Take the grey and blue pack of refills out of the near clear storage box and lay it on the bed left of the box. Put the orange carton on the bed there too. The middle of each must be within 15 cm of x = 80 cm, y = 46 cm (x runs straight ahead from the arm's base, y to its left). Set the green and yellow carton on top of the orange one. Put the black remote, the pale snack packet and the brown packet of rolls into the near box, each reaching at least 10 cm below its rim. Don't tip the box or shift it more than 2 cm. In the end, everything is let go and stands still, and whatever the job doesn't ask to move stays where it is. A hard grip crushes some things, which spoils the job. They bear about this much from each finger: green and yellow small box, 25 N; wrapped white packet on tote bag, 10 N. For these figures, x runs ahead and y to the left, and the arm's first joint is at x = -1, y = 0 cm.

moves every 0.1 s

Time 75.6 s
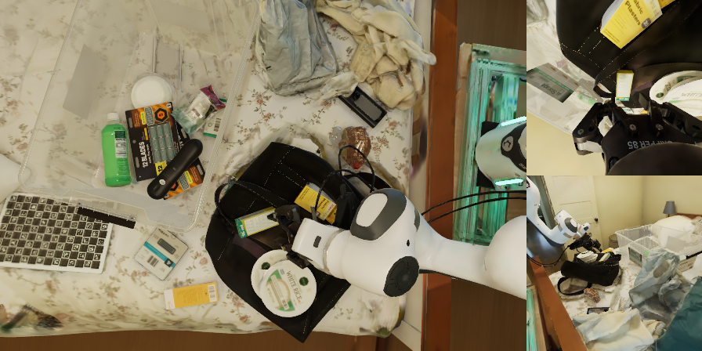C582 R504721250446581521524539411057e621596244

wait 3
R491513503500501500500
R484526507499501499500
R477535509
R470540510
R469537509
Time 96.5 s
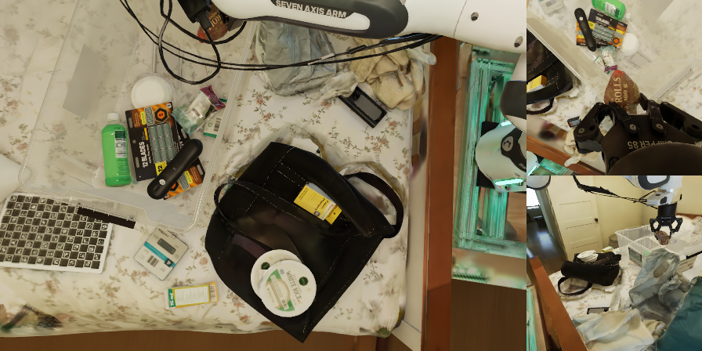C582 R474682357487599496450497587054e589602302

R434553508501511500490
R443562496500511500490
R459580488499513499490
R470595486498514498490
R479604488498510499490
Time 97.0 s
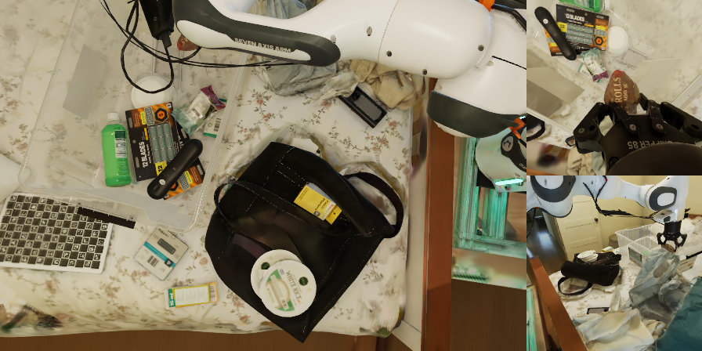C582 R463704359491600502466496594054e577625308

R481604492498506502490
R482597495498502504490
R484589497497500504490
R484574496497500504490
R484562495496500505490
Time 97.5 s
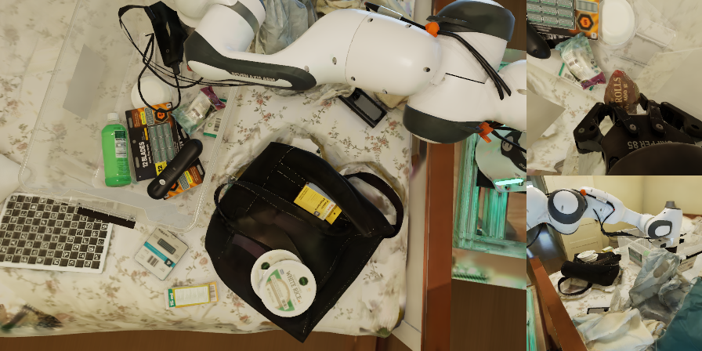C582 R462733361494600503470495595054e573640309

R483549492496499505490
R483542490496499505490
R484530489496499505490
R485523488496500505490
R486518488496500505519
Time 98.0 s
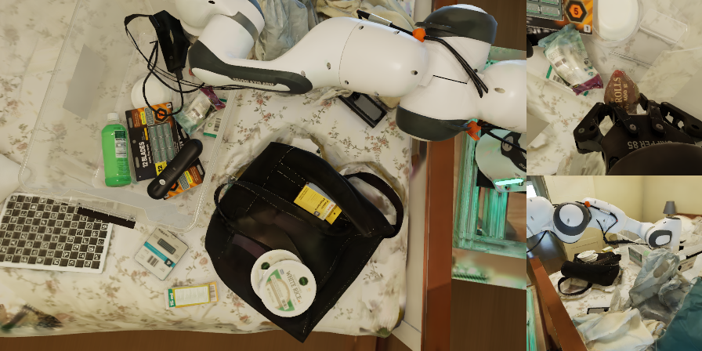C582 R462743362493600503470495595054e573649312

R486515488496500505519
R487515488496499505519
R488516488496499504513
R491516491497499503500
R495513495
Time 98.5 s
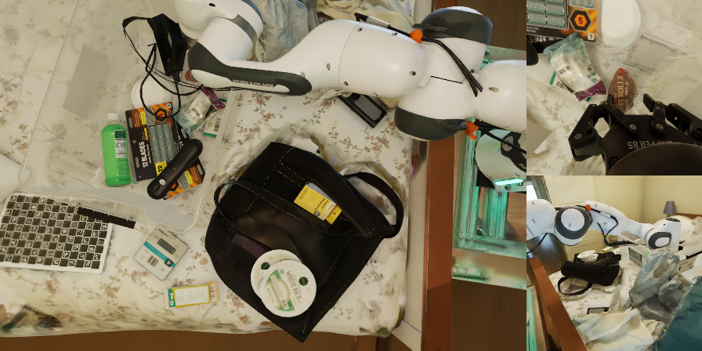C582 R459746359490600500470497595073e573652313

R497508498
R499502499
R499498499
R500496499
R501497500
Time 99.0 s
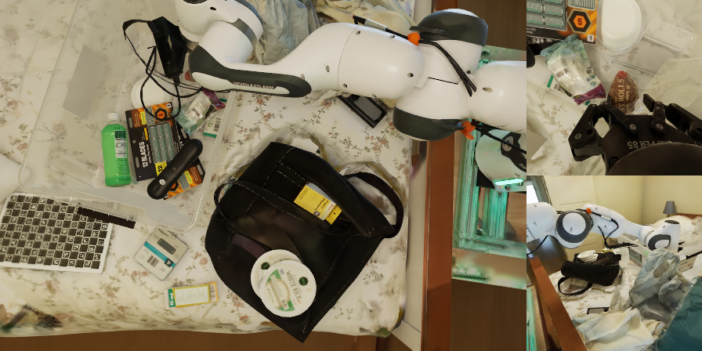C582 R457747359489599500470496595073e573655314

R503498500
R503499500
R503499500
R503499500
R503499499
R503499499
R503499499
R503499499
R503499499
R503499499
R503499499
R502499499
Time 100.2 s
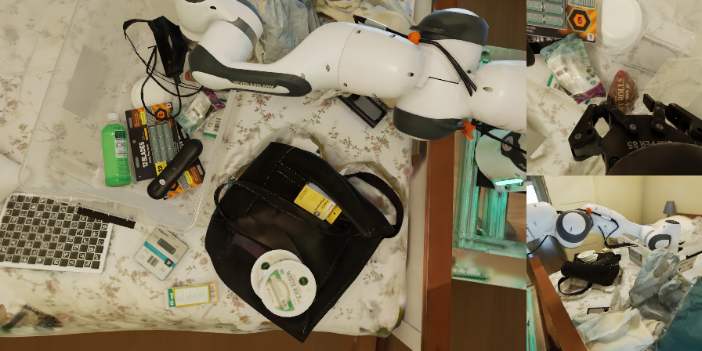C582 R458747359489599500469497595073e573654314

hold
hold
hold
hold
hold
